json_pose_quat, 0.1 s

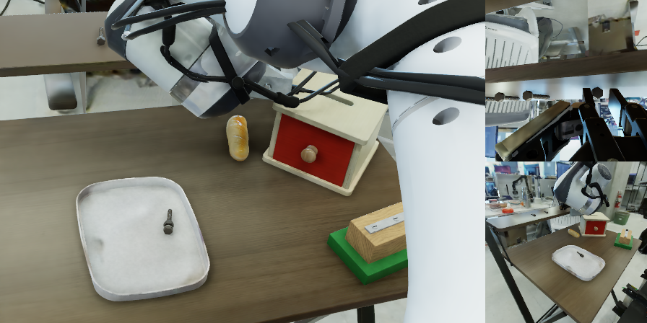R 865 -20 144, 82 -13 -55, 15 99 0, 24. Camera -97 213 690, 74 -22 -63, -17 -98 15
{"arm": {"position": [0.865, -0.020, 0.144], "rotation": [0.471, 0.067, 0.879, -0.038], "gripper": 0.024}}

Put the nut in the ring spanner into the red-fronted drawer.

{"arm": {"position": [0.862, -0.023, 0.168], "rotation": [0.480, 0.070, 0.874, -0.041], "gripper": 0.023}}
